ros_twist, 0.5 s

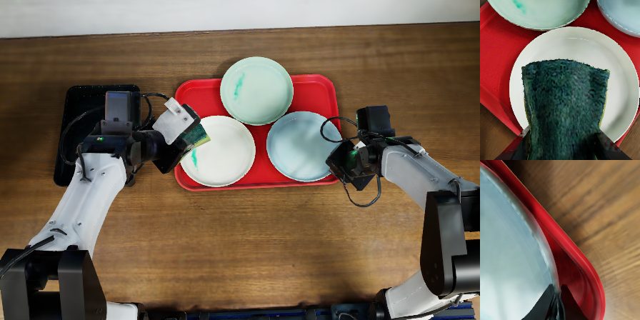R 334 -195 23, 22 25 -94, -66 -67 -33, 4. L 368 143 135, 39 -50 -77, -78 -63 2, 36. Camera 24 33 901, 36 -1 -93, -4 -100 -1

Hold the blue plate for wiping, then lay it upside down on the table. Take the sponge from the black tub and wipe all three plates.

right_twist: {linear: {x: 0.005, y: 0.003, z: 0.013}, angular: {x: 0.00, y: 0.00, z: 0.00}}
right_gripper: {position: 0.000}
left_twist: {linear: {x: 0.000, y: 0.000, z: -0.001}, angular: {x: 0.00, y: 0.00, z: 0.00}}
left_gripper: {position: 0.026}
